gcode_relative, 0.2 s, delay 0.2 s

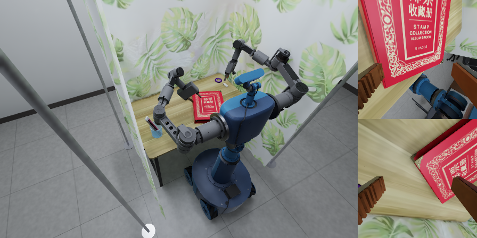R 496 -265 187, -9 30 -95, -53 79 30, 68. L 397 85 178, -27 -58 -77, -33 -69 64, 68. Camera -444 649 1166, 57 -28 -78, -44 -90 0

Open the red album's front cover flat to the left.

T1 G91 G1 X-0.6 Y4.7 Z-6.0 A0.3 B0.8 C-1.7 S68.0
T2 G91 G1 X-3.9 Y2.8 Z11.1 A-0.5 B-0.2 C-0.1 S68.0
